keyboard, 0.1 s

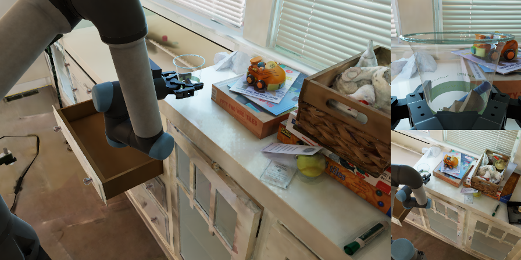R -6 452 839, 86 9 50, 50 0 -87, 66. Camera 908, 0 61 79, 100 0 0

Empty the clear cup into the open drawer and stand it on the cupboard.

> a2
